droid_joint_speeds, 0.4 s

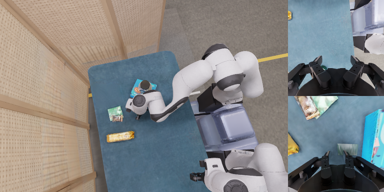R joints 7 35 5 -107 -4 142 -9, 626 -132 49, 0 0 -100, -38 -92 0, 39. L joints 0 -40 0 -153 0 112 45, 331 251 311, 0 -1 -100, -100 0 0, 85. Camera 616 97 1234, -2 -28 -96, -100 6 0

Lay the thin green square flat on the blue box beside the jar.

[0.00, 0.10, 0.00, 0.08, 0.01, 0.00, 0.01, 0.53, 0.00, 0.00, 0.00, 0.00, 0.00, 0.00, 0.00, 0.00]
